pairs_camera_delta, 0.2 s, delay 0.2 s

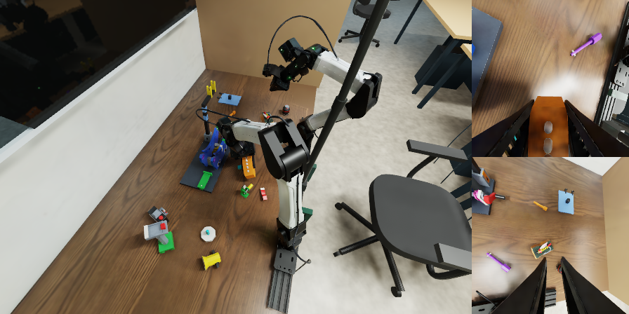R 172 -328 956, -43 19 88, 23 -92 31, 21. L 53 -14 916, 34 26 90, 93 -23 -28, 41. Camera 782, 0 -62 -79

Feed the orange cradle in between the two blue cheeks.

R: position x=-38 y=+41 z=-32 rotation rx=-0.7 ry=-15.9 rz=-1.3 grip=+10 | L: position x=-15 y=+0 z=-28 rotation rx=+0.7 ry=+4.1 rz=-18.4 grip=-13
